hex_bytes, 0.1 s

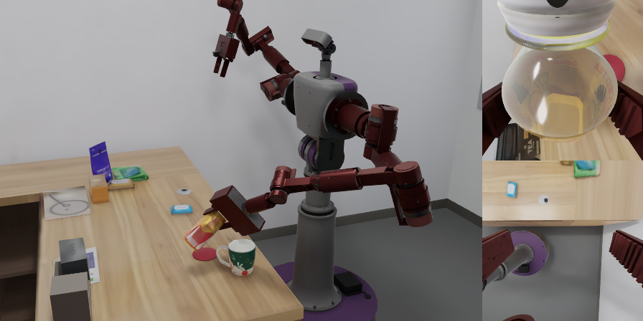R -95 406 2259, -28 95 -10, -33 0 95, 92. L -86 744 1482, -64 52 56, 64 77 2, 63. Camera 906, 0 34 94, 100 0 0

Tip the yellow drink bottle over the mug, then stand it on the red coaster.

8008008008008008000008627D08637DB8315D47A3
